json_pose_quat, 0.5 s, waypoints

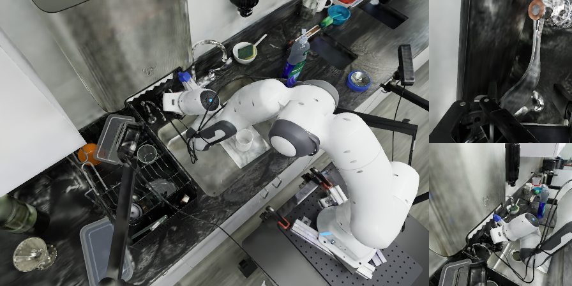R 801 212 221, 71 19 -68, -65 -17 -74, 63. Camera 139 476 1204, 35 -29 -89, -64 -77 0
{"arm": {"position": [0.801, 0.212, 0.221], "rotation": [0.320, -0.727, 0.557, -0.244], "gripper": 0.063}}

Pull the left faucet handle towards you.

{"arm": {"position": [0.760, 0.196, 0.217], "rotation": [0.269, -0.807, 0.443, -0.285], "gripper": 0.050}}
